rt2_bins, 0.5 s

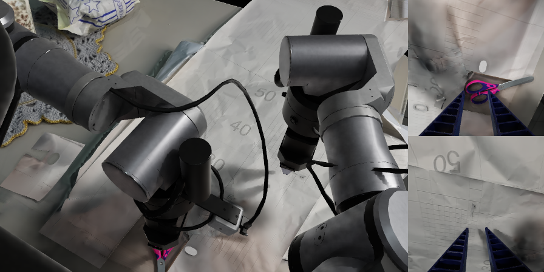R 492 -172 44, 5 -3 -100, -99 -10 -4, 30. L 277 -48 37, 3 -4 -100, -98 -19 -2, 39. Camera 64 -226 711, 50 28 -82, 49 -87 0

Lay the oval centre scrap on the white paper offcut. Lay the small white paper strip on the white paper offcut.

0 133 121 127 133 127 109 179 127 114 126 127 128 108 159
